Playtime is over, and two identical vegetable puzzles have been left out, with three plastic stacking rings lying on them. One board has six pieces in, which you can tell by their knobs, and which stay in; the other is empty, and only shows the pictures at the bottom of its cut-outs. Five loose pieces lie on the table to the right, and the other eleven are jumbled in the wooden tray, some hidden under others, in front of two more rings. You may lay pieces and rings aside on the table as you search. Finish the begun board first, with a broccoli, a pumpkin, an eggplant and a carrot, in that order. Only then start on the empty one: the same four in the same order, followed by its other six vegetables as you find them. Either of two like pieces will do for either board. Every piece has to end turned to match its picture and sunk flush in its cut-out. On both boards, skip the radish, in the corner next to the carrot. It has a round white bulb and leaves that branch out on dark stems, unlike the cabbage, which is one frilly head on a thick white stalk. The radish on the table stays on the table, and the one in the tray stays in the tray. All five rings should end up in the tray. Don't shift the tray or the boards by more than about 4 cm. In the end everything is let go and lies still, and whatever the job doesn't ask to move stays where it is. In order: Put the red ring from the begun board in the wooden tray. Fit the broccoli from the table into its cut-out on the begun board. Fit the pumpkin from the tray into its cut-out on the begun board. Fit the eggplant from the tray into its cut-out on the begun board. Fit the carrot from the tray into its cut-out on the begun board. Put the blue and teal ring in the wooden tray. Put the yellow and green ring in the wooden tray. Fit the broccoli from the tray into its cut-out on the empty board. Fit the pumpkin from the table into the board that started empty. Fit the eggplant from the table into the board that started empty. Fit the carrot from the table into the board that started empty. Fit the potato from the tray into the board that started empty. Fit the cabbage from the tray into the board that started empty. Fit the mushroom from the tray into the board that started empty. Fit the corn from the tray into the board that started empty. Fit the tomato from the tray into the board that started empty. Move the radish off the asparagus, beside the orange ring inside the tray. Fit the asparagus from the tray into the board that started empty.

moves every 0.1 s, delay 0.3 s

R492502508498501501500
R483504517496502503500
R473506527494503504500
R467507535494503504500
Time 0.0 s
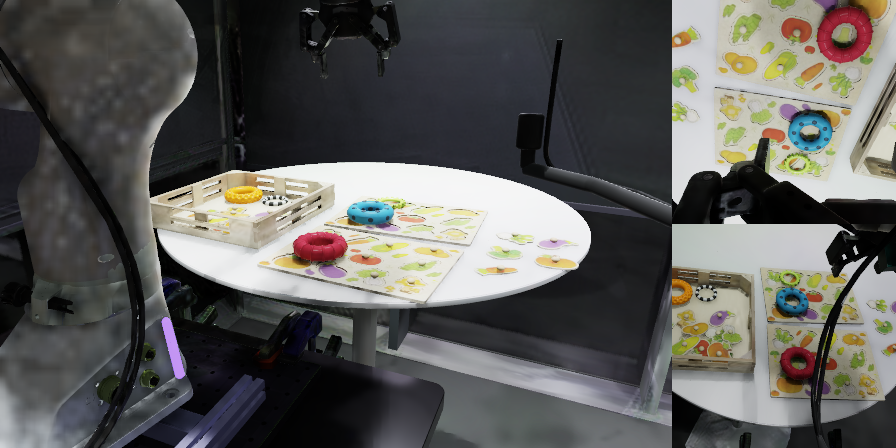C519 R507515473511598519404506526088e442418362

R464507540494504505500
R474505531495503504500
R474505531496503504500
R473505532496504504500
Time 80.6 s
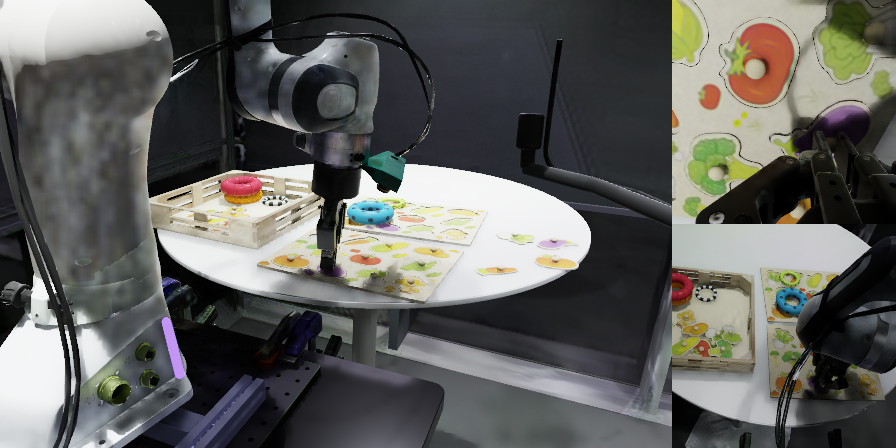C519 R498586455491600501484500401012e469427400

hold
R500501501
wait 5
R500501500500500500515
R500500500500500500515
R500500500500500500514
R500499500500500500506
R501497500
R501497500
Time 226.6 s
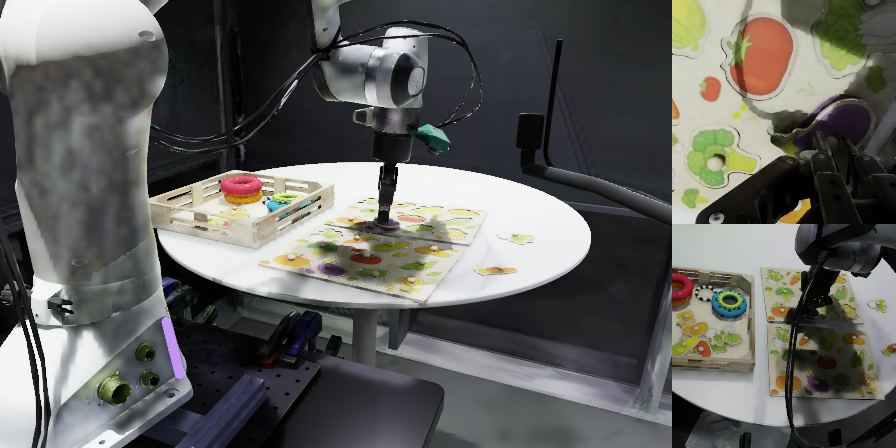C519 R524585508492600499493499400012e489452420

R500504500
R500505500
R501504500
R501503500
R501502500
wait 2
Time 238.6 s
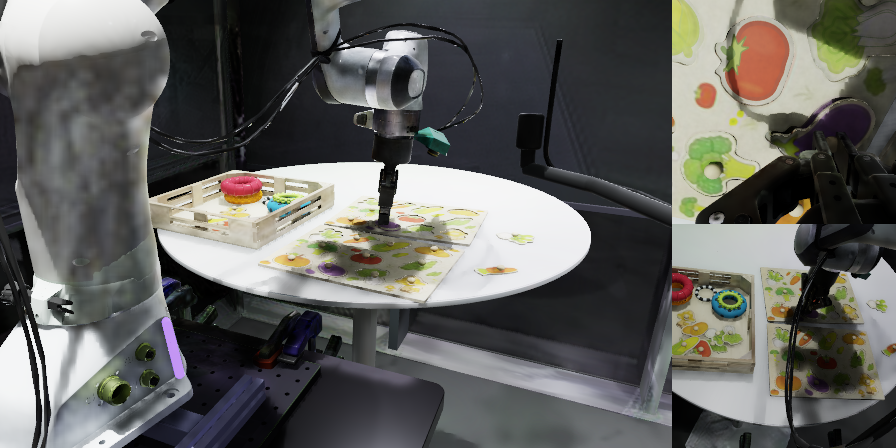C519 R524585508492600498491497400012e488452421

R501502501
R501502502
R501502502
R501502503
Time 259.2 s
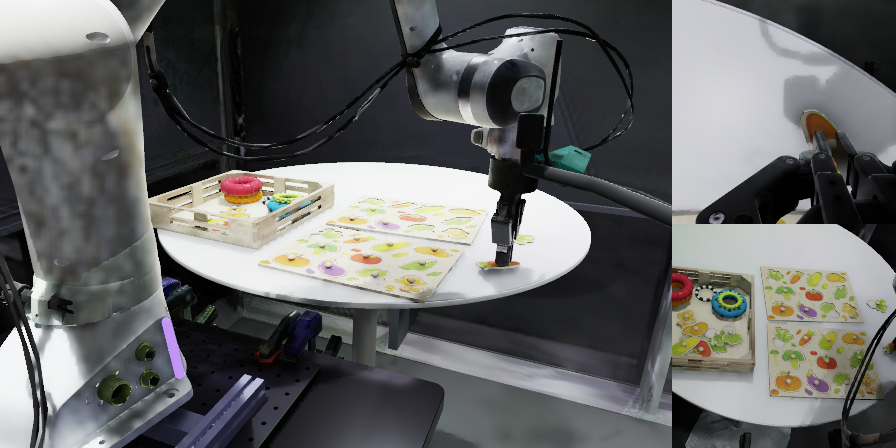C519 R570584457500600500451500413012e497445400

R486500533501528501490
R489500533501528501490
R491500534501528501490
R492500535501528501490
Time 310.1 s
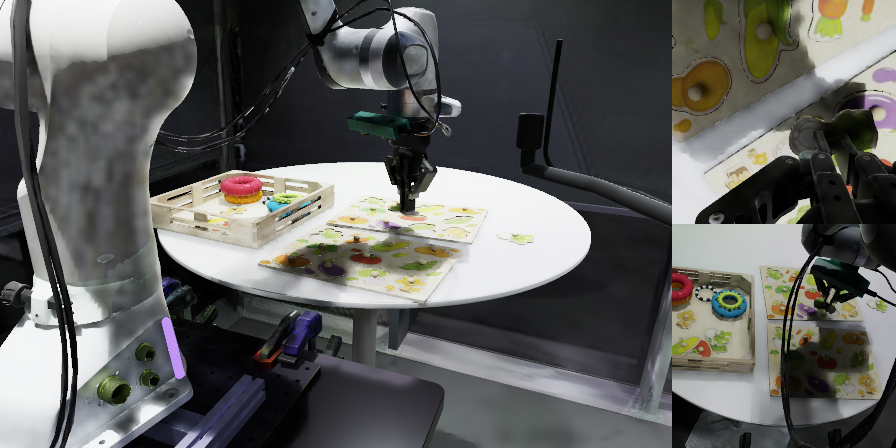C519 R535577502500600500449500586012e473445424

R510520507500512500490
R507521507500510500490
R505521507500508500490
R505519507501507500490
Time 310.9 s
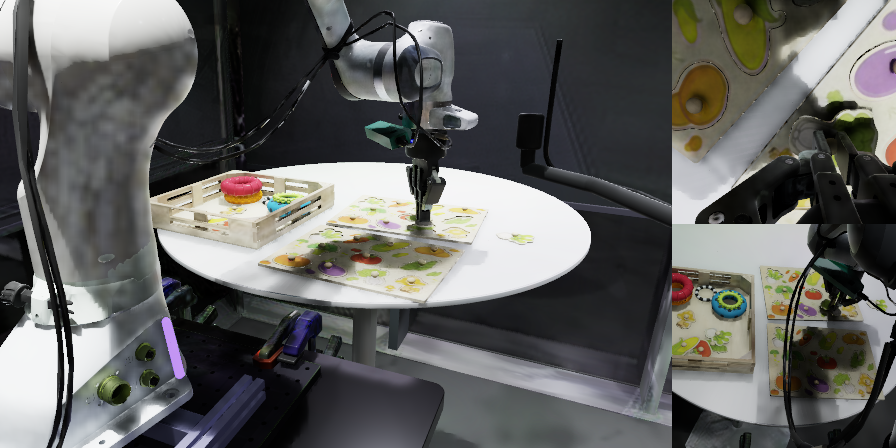C519 R542582502501600499474501597012e475450428

R505514507
R505513507
R505512507
R505511506
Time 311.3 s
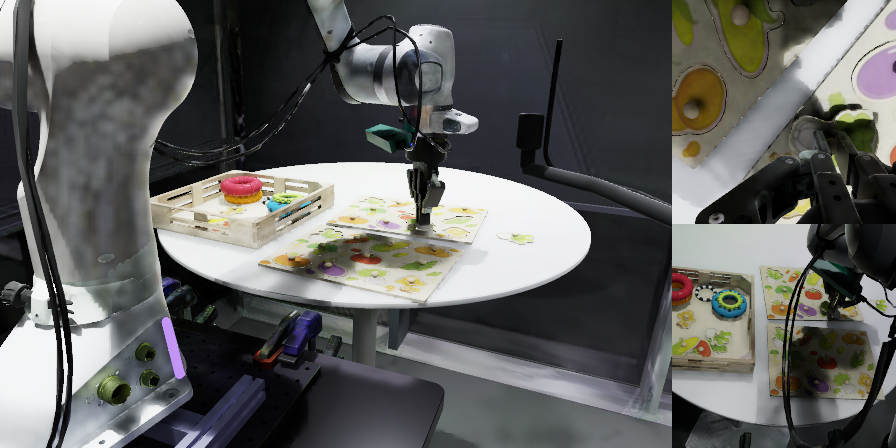C519 R542584502500600499475501597012e476451429

R505511506
R505510505
R504507504
R502504503
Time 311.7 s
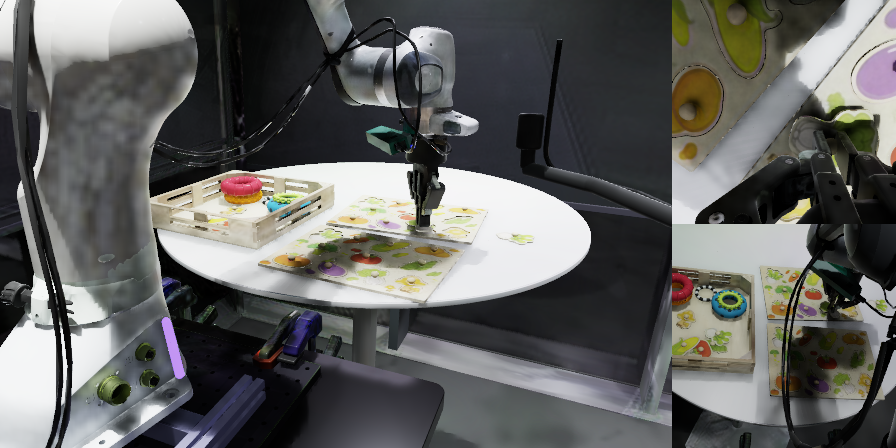C519 R542585502500600499476501597012e476452430

R501502501
hold
R500502499
R499502499
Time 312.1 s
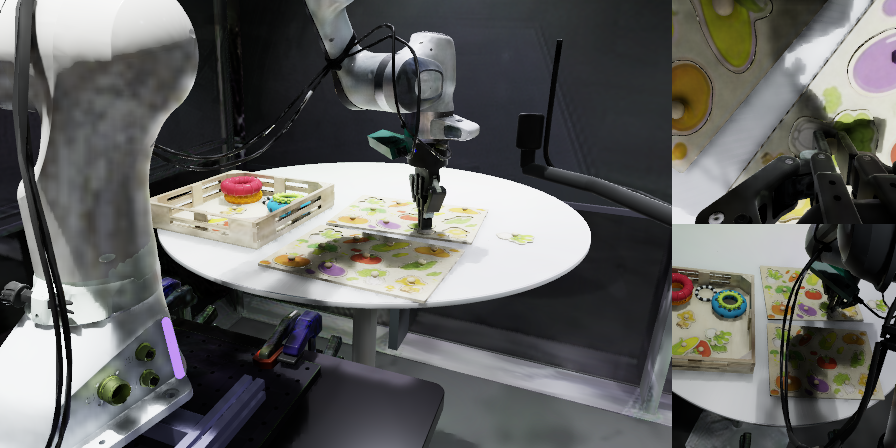C519 R543586504501600500477500597012e476454431

R499501499
R499501499
R499501498
R499501498
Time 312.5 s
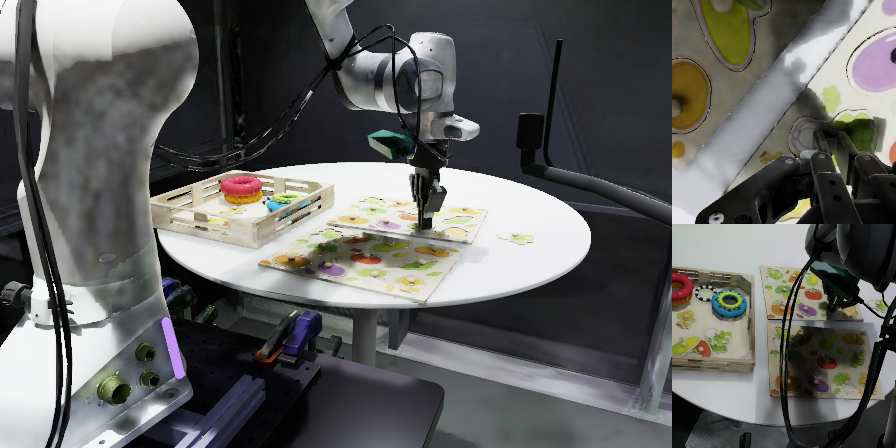C519 R544587504501600500477500597012e476454431

R499501498
R499501498
R500501499
R502501499500499500490
R502501499
R503501500
R503501500
R503501501
R503501501
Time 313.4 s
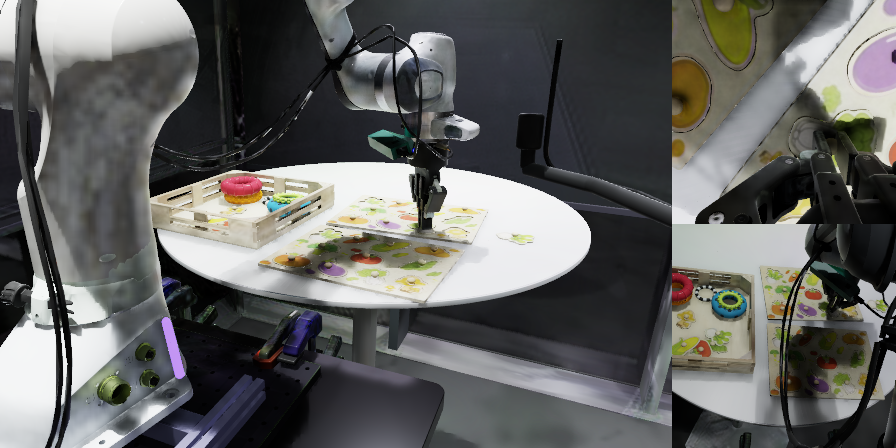C519 R544587504501600500476500597012e476454431

R504501501
R504501502
R504501502
R504501502
R504502502
R504502502
R504503501
R503503501
R503504500
R503504500
R503504500
R503504500
R503504500
R503504500
R503504500
R503504500
R503504500
R504502500
R505500500
R505500501
R506500501
R506500502
R506501502
R506501502
R506499503
R505499503
R505499503
R505499502
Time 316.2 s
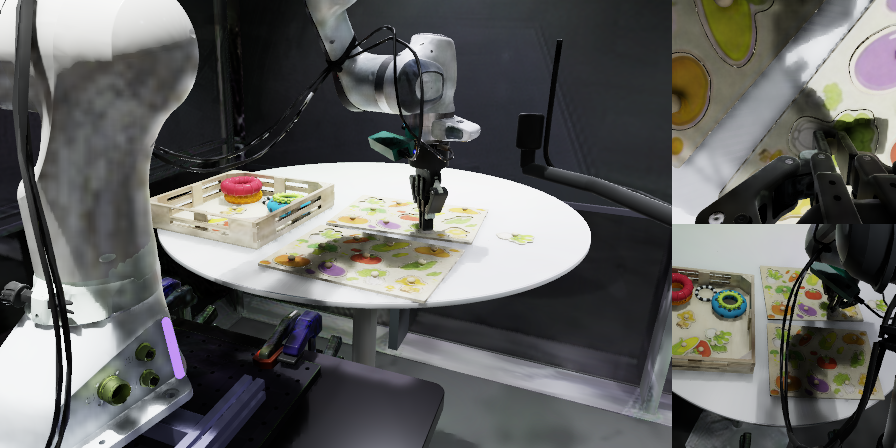C519 R544587504501600500475500597012e476455432

R505499502
R504500502
R504500502
R503501501
R502502500
R502502500
R502502500
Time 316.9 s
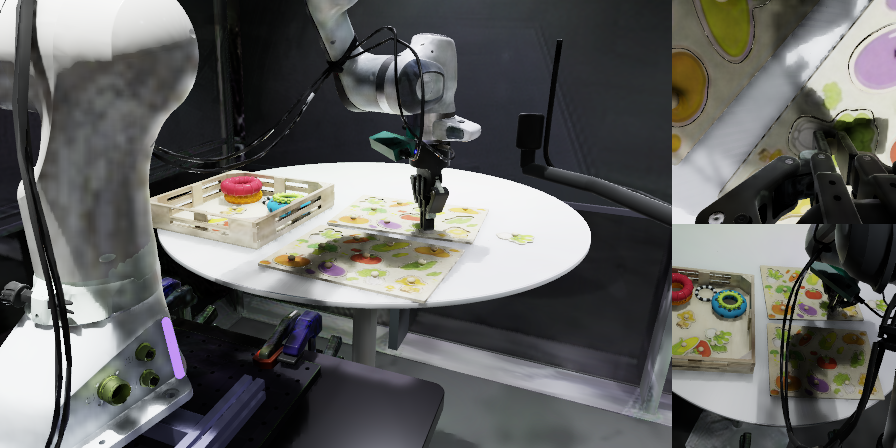C519 R545587504501600500475500597012e476455432

R502502500
R502502500
R502502500
R502502500
R502502500
R502502500
R501501500500500500514
R500500500500500500514
R500500500500500500514
R500499500500500500505
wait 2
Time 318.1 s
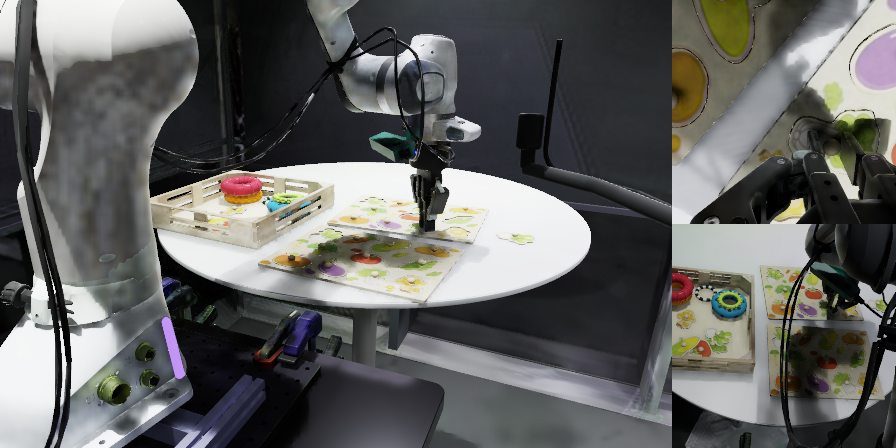C519 R545587504501600500475500597024e476455432

hold
hold
hold
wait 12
R500487500
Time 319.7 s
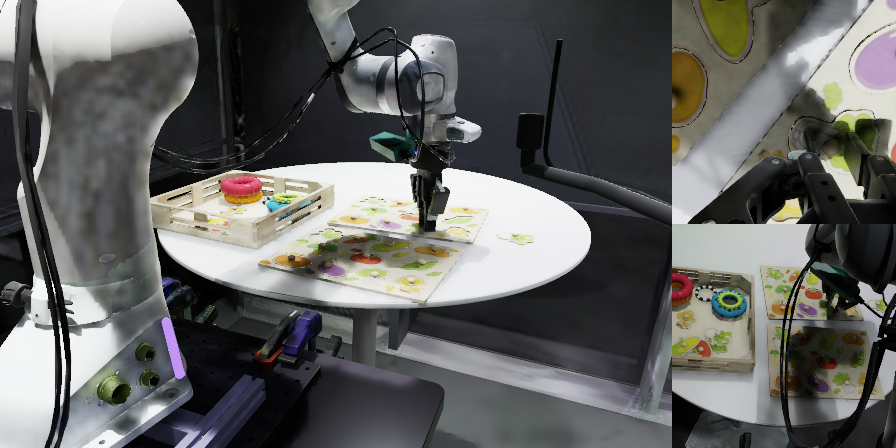C519 R545588504501600500475500597027e476456432

R500475500500501500500
R485463503500509501500
R468453506499516501500
R454460507498518501500
R444471506498518501500
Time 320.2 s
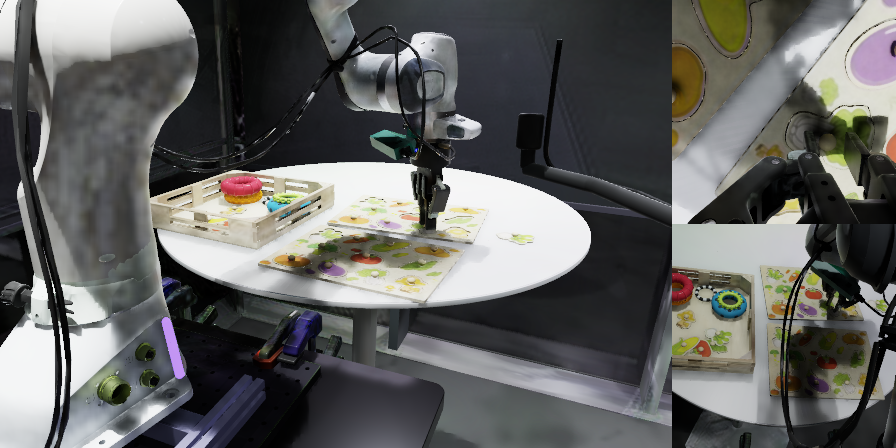C519 R545586506502600501475499597027e476455431

R442484502497517501500
R455493496497514500500
R458495494497514500500
R459494496498515500500
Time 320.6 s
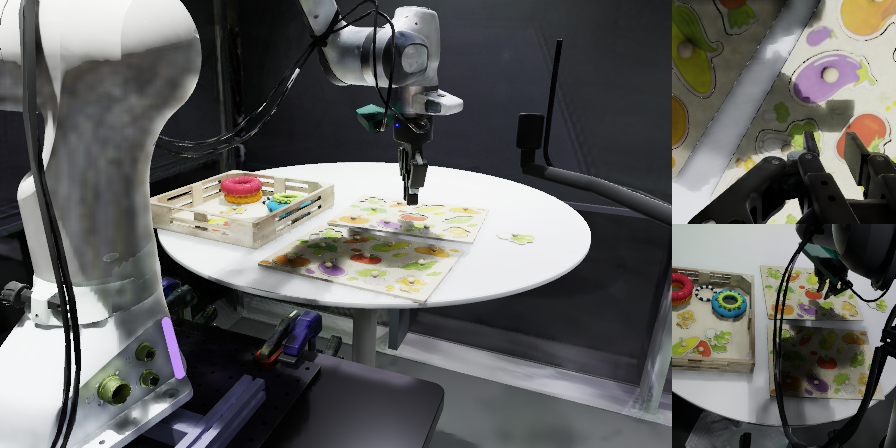C519 R535575512501600502490498599027e470449430

R455492499499516500500
R462491498499514500500
R460490500499514500500
R459490500500515500500
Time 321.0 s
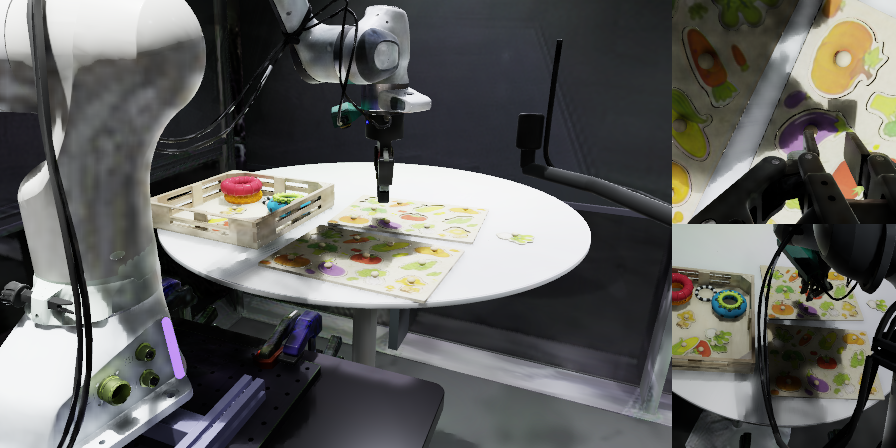C519 R522575514500600500502500600027e464447430

R455491502500516500500
R461492500500514500500
R460492501500515500500
R459492501500516500500
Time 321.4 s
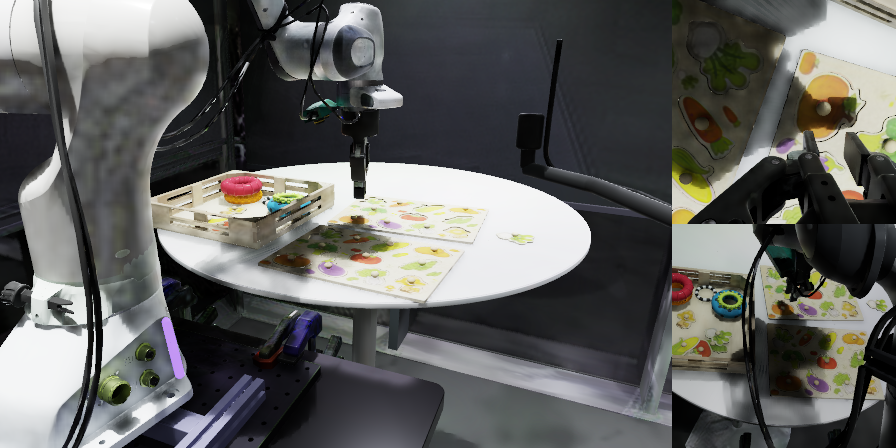C519 R510574517501600500513500599027e459445430

R455491503500517500500
R462492501500514501500
R460492502501514501500
R459492501500516501500
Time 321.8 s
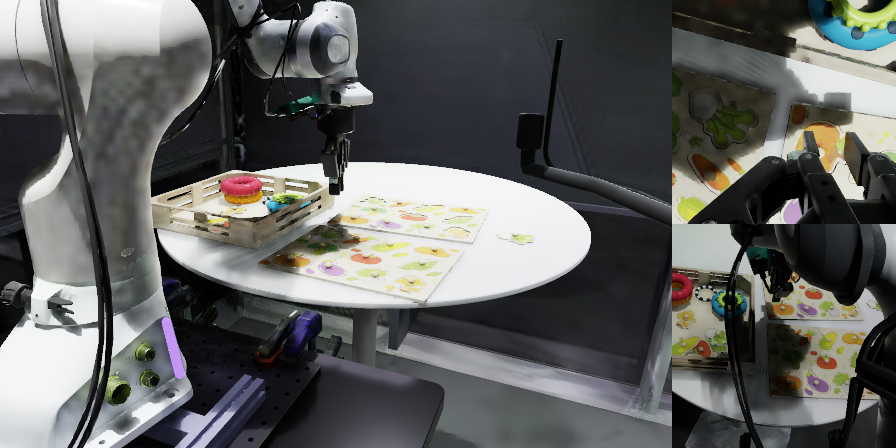C519 R498573520501600499525500597027e453443430

R455491503500517501500
R461492501500515502500
R459492501500515502500
R458491501500516502500
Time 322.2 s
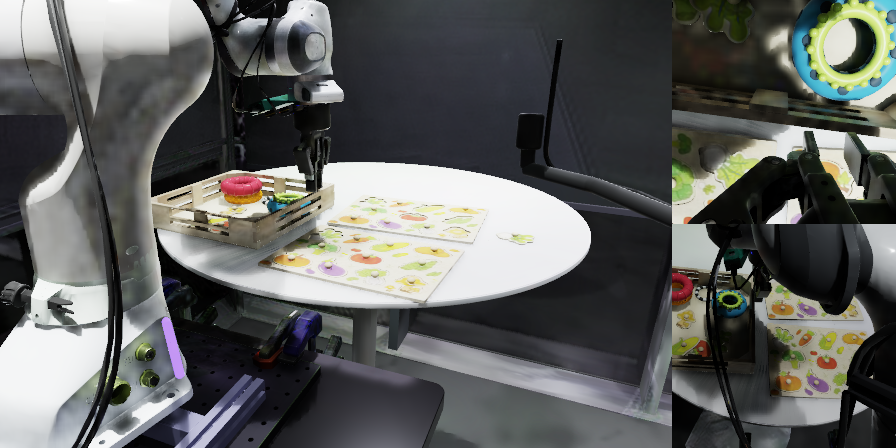C519 R487572523502600499536500593027e448443430

R454491502500517502500
R461491501500515502500
R459491502499515502500
R459491503499516502500
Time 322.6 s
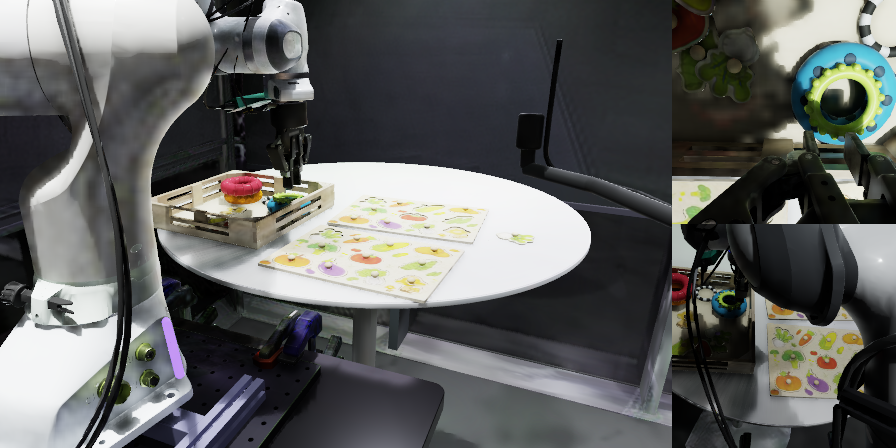C519 R475572526502600500546499589027e443443430

R455491505499517502500
R462491505499515502500
R463497505499515502500
R468503505499515502500
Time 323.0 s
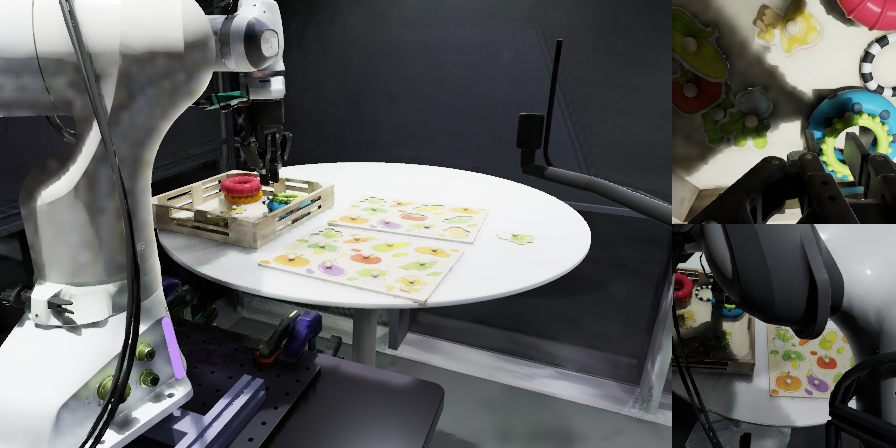C519 R463571528502600500557498582027e439442430

R471507505499515502500
R475510506499514502500
R480509506499511502500
R487511505499510501500
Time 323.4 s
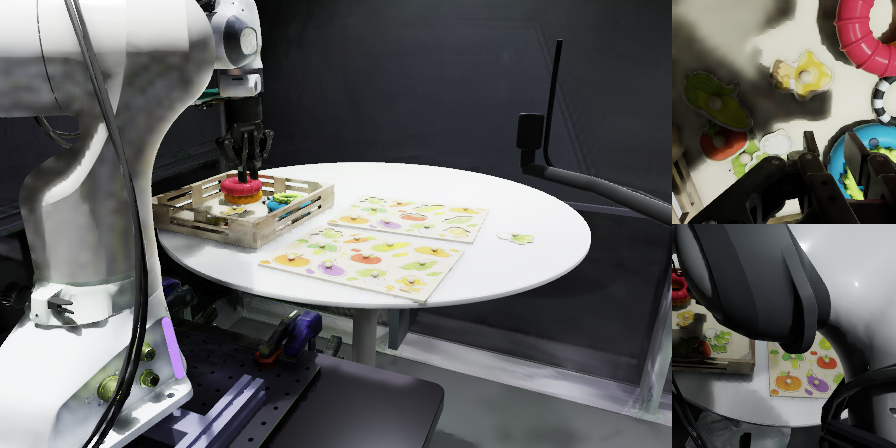C519 R452570530501600501566499575027e434443430

R493512504499509501500
R496512504499509501500
R497512504500508501500
R497511504500508501500
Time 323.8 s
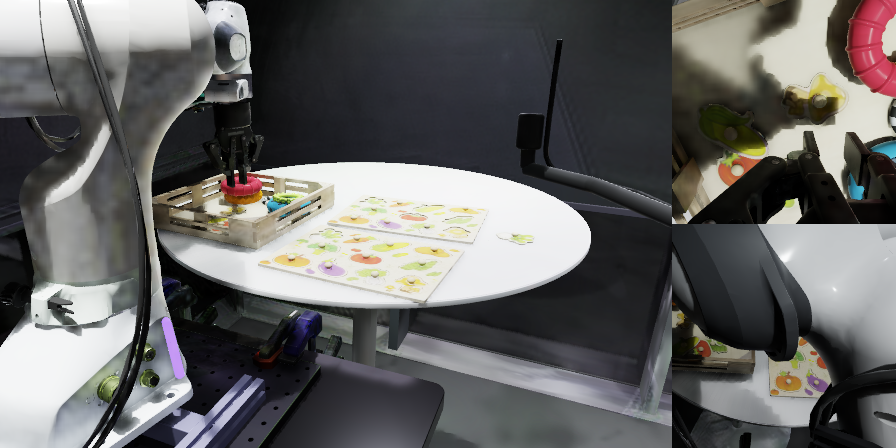C519 R447573531501600500572499570027e432444431

R497510504500507501500
R497510505501507501500
R497507505501506501500
R497505505501505501500
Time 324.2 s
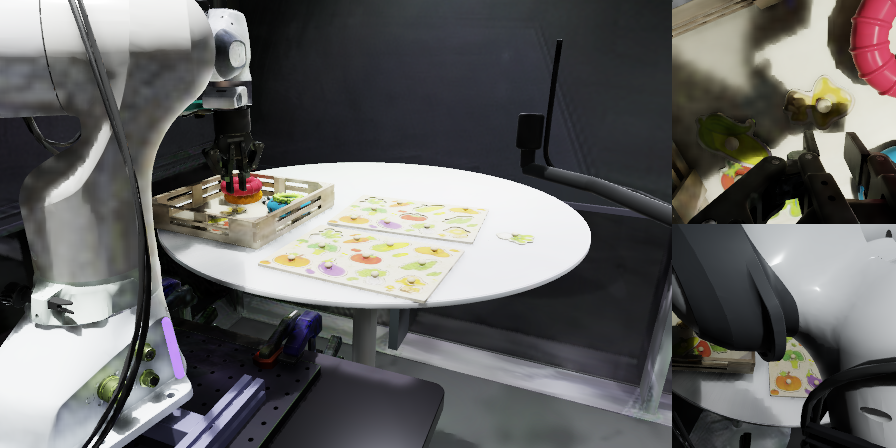C519 R446576531501600499575500566027e431446432

R497502505501505501500
R497501505501504501500
R497500505501504501500
R497501504501504501500
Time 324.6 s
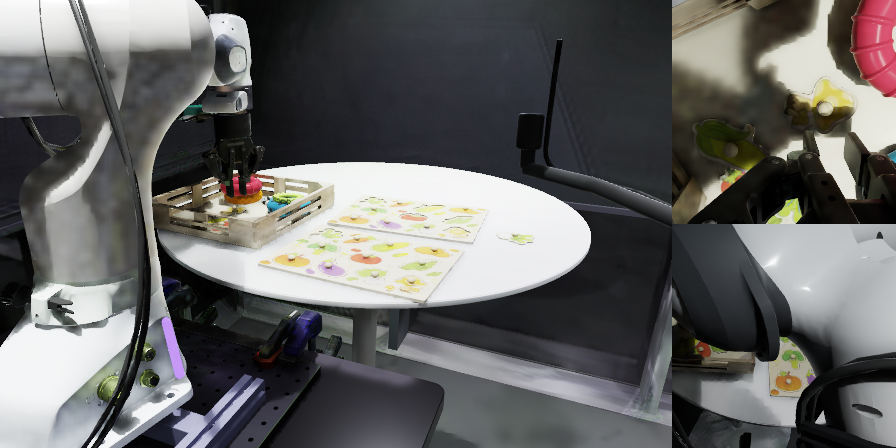C519 R446578531500600498576501564027e431447433

R498501503501503500500
R499501502
hold
hold
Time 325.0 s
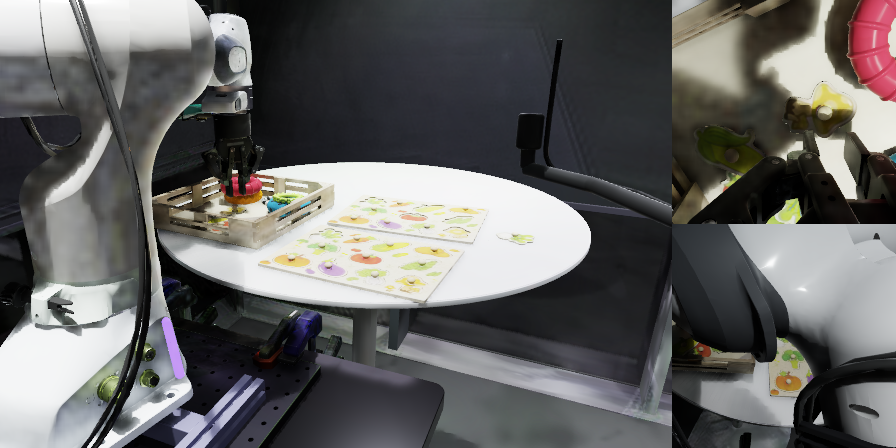C519 R446578531499600499578501563027e431448433

hold
hold
hold
hold
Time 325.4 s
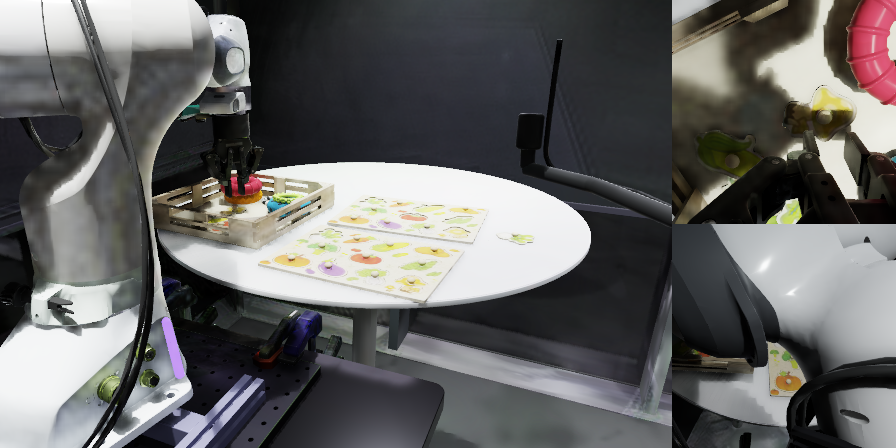C519 R445579532500600500579500562027e429448434

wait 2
R498507501
R497512503
R496516504
R495514504
R495514504
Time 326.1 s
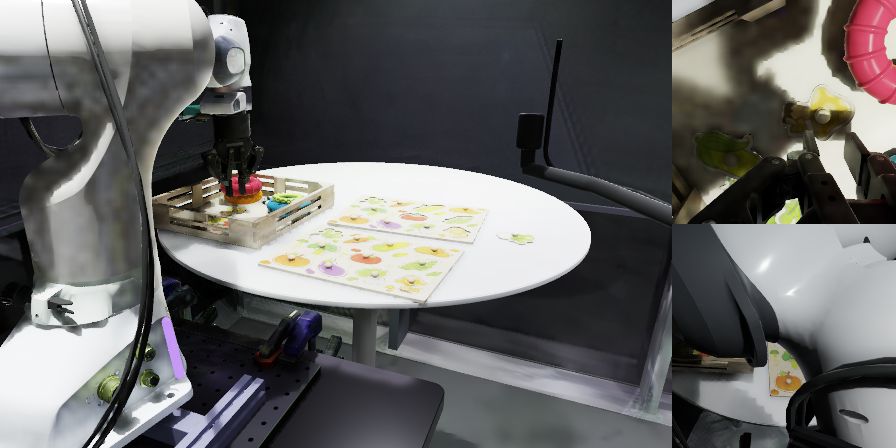C519 R446579532500600500579500561027e429449434

R494512505
R494511505
R494511505
R495511505
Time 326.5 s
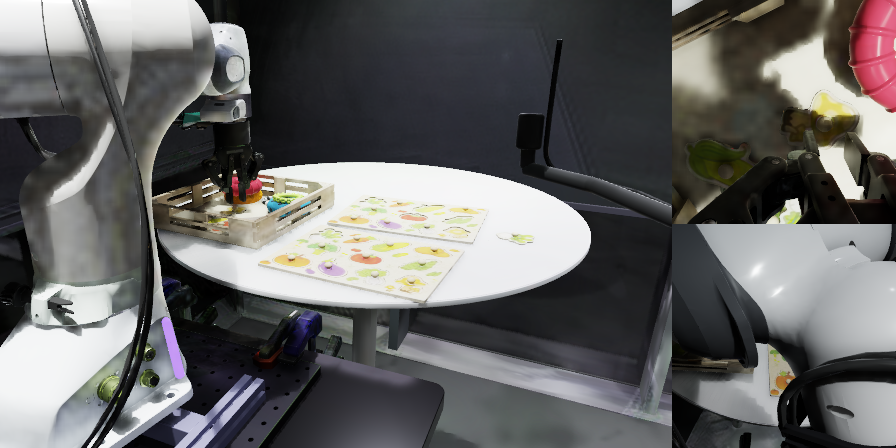C519 R446583532501600499579500561027e429451436

R495511504
R496508504
R496505503
R496503502
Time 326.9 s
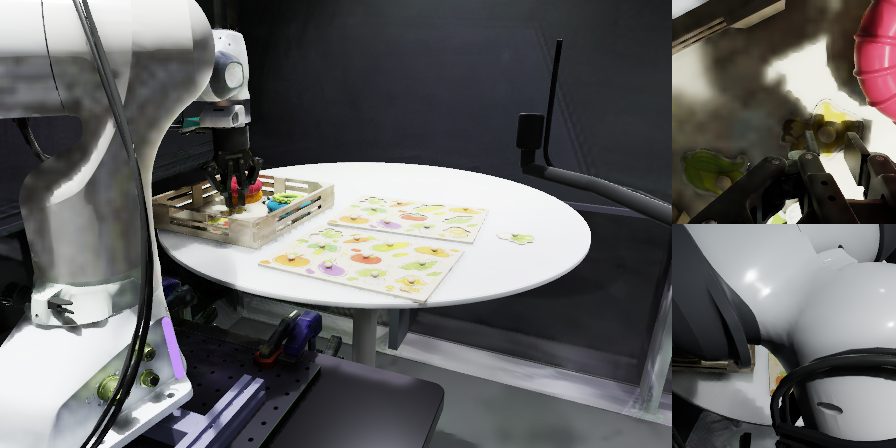C519 R445585533501600499579500561027e428453437

R496501502
R496501502
R496501501
R497501501
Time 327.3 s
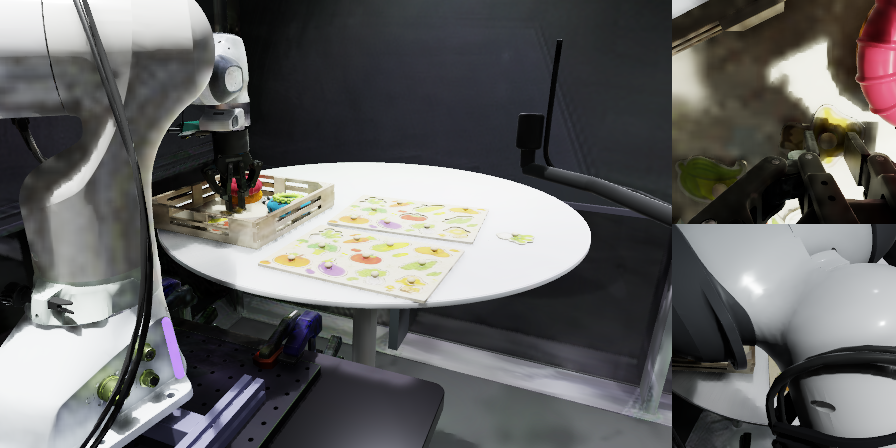C519 R445587534501600499579499562027e428454438

hold
hold
hold
hold
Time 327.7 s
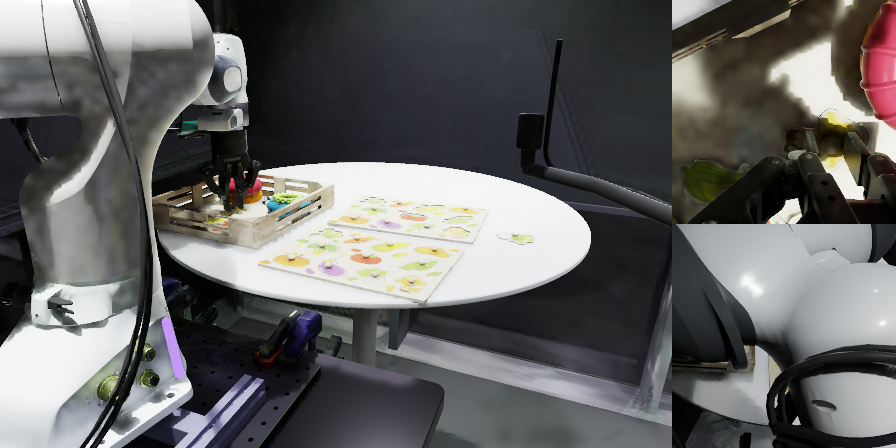C519 R443587534500600500579500562027e428454438

hold
hold
hold
hold
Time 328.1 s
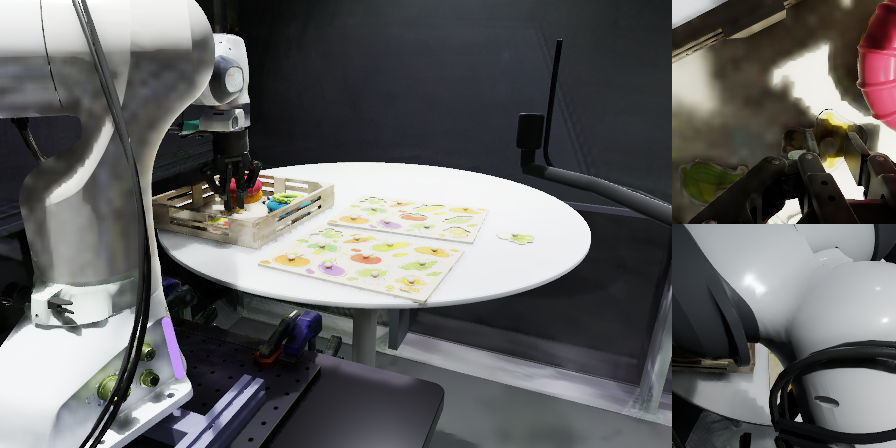C519 R444587534500600500579500561027e429454438

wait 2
R501500500500500501474
R501500500500500501474
R501500500500500501478
R500500500500499501487
R499500500500499501488
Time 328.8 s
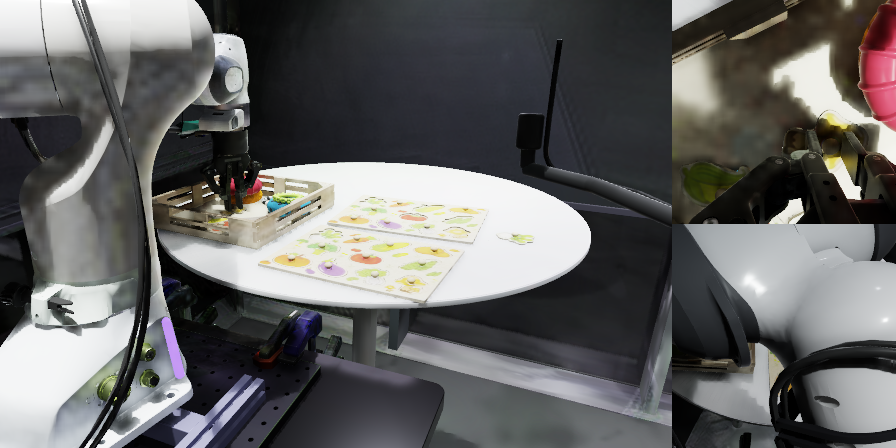C519 R444587534500600500579501561018e429454438

R499500500500499501488
R499500499500499500488
hold
hold
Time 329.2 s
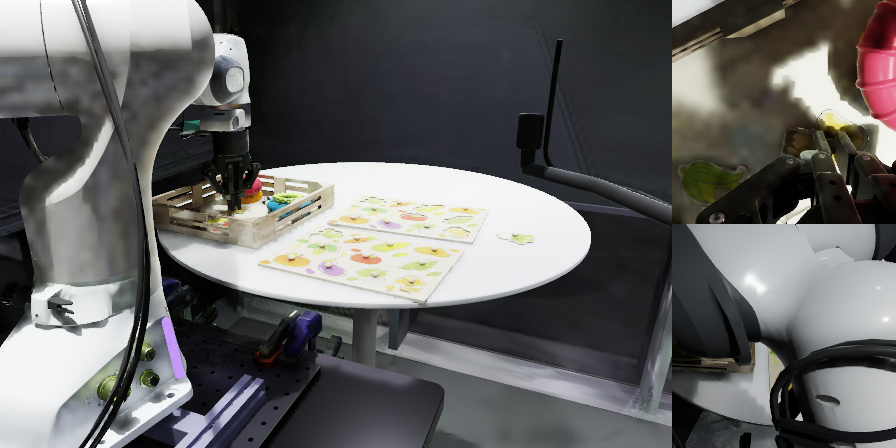C519 R444587534499600500579501561012e429454438

hold
hold
hold
hold
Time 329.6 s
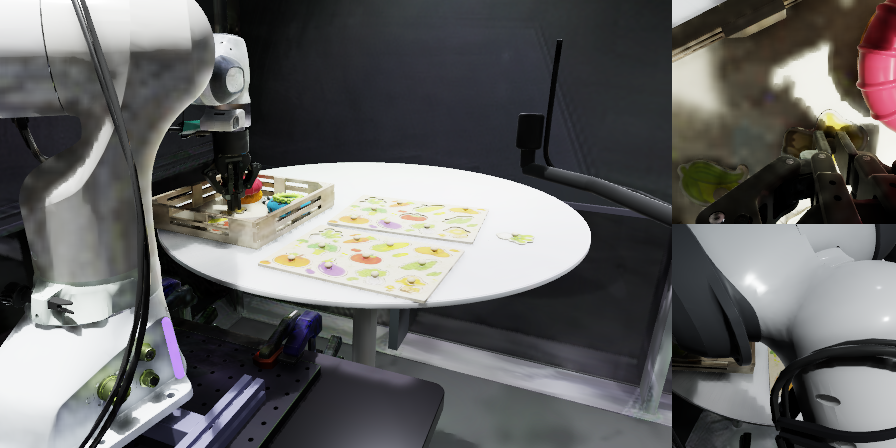C519 R444587534499600500579501562012e429454438

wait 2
R500488499
R500477499
R509458496500497500490
R518442492500494500490
R533447485499493500490
R544459477498492499490
R551475471497492499490
R542488473497494498490
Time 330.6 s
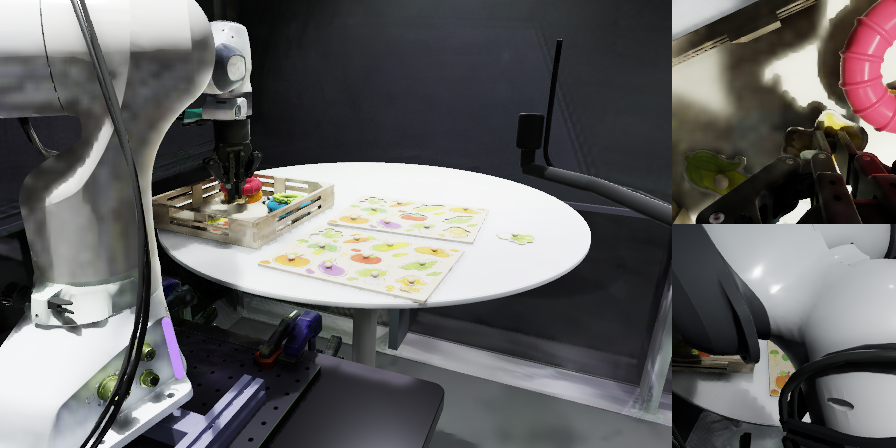C519 R445579536498600502577500564012e431451436

R542493474497494498490
R542495475497494498490
R546494475498493498490
R539493478498494498490
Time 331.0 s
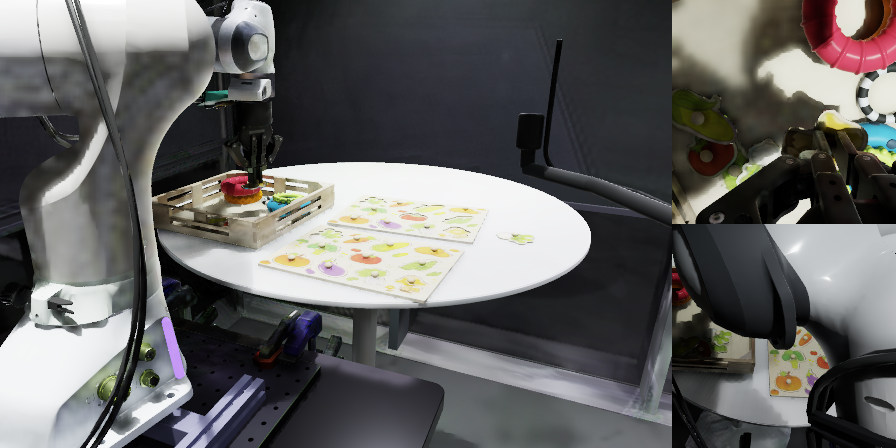C519 R458572533497600502573501569012e436445432

R542492478499494498490
R543491477499494498490
R547491476499493497490
R540491479499494497490
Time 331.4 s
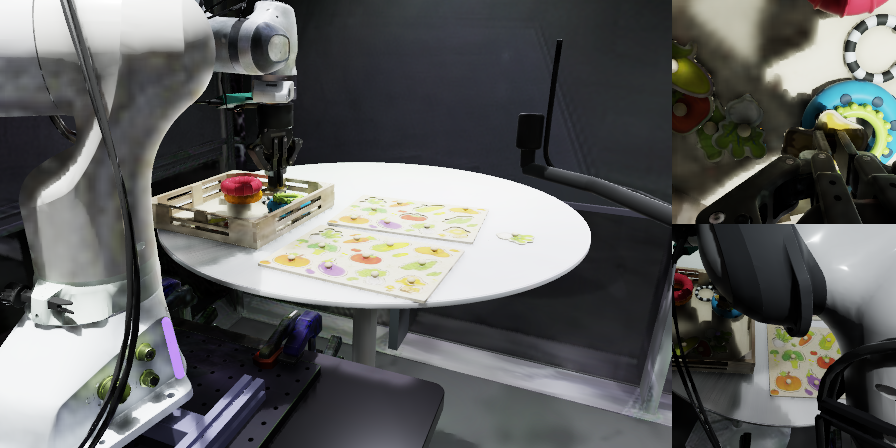C519 R470573528497600501568502573012e440444432

R541492479499494498490
R542492479499494498490
R547493478499493498490
R539493480499494498490
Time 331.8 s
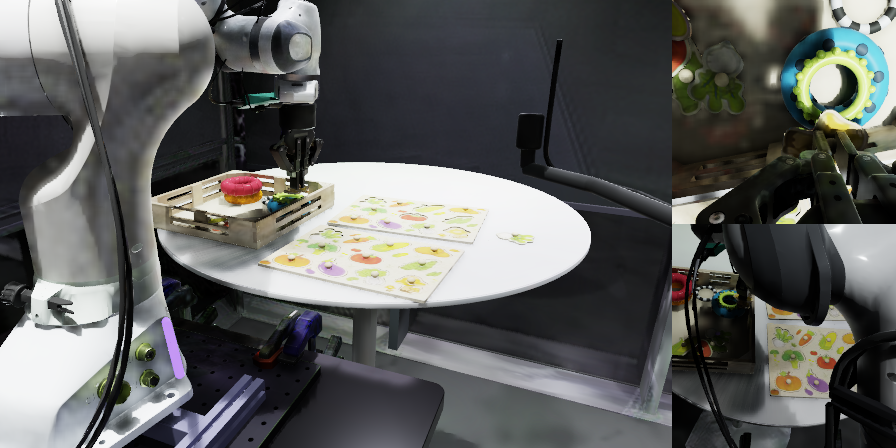C519 R481572525497600500565502576012e444444431

R541493479499494498490
R542493479499494497490
R546492478499493497490
R539492480499494497490
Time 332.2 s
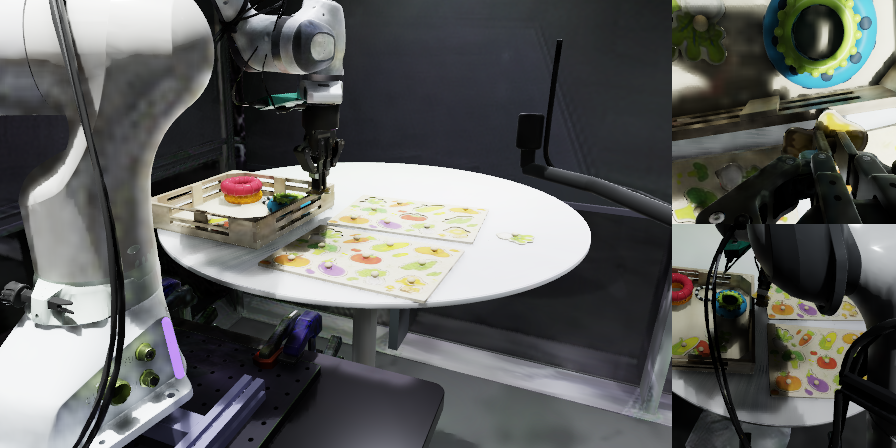C519 R492572522497600501560501580012e449443431

R541493480499494498490
R543493481499494498490
R547493481499493498490
R540492484499494498490
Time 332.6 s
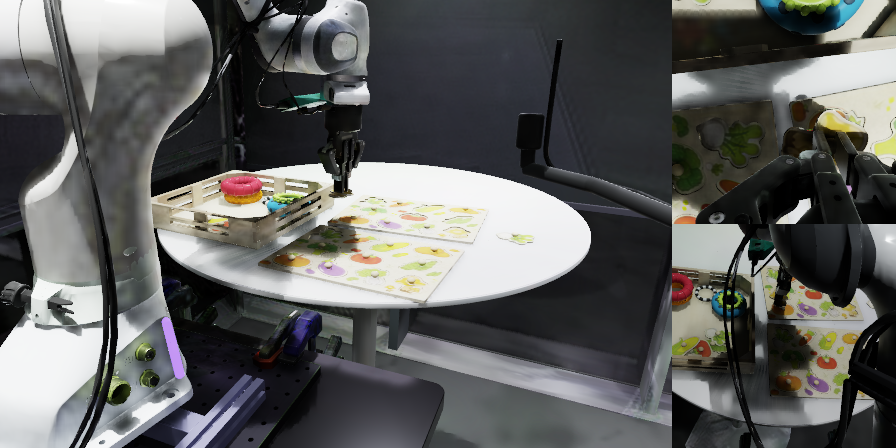C519 R505572517497600501556501583012e454443430

R542493485498494497490
R544494485498494497490
R548495484498493498490
R541496486497494498490
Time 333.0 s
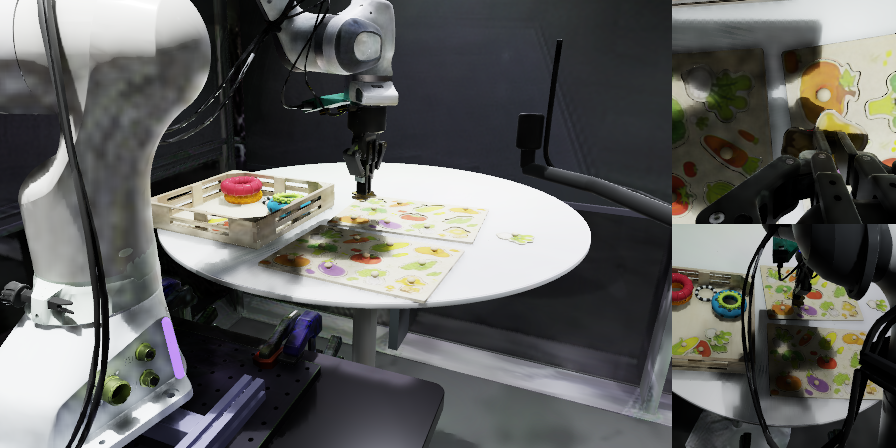C519 R515571513497600502552500586012e458443429

R544498485497494498490
R545499485496493498490
R549499484496493498490
R541499486496494499490
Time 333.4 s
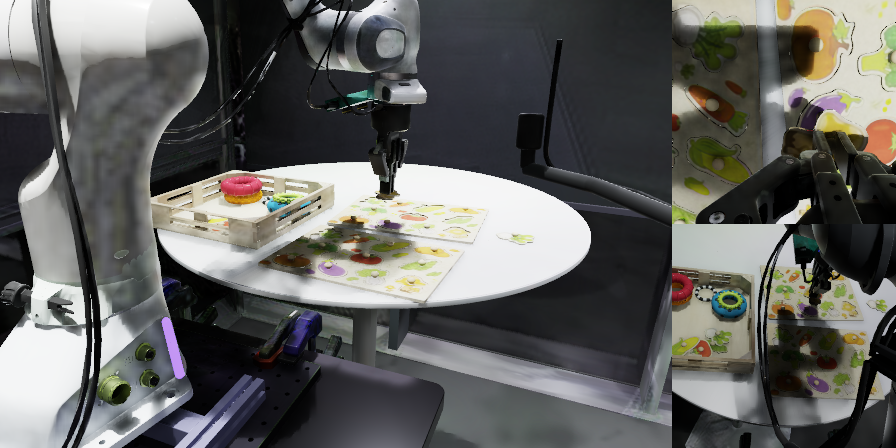C519 R526570510498600503547498588012e463444428

R543501486496494499490
R545502486496493499490
R549503485497493499490
R541503487497494499490
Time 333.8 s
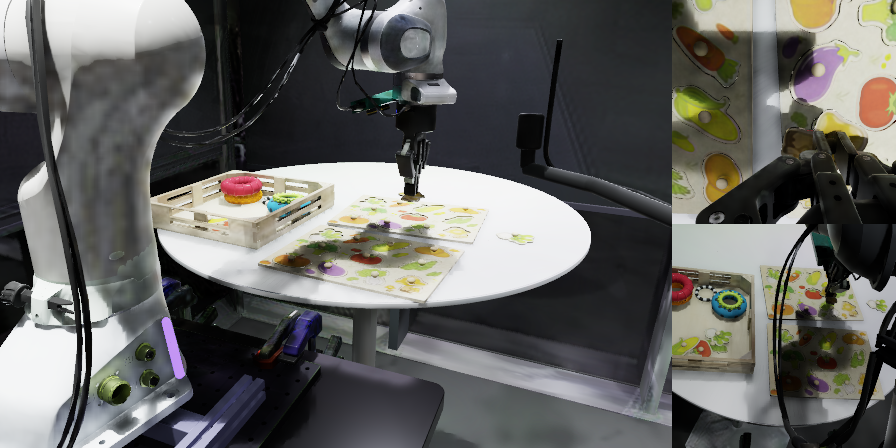C519 R538570506498600503542498591012e468446428

R536514488497494499490
R529522491497494499490
R524527494496493500490
R522527496497494499490
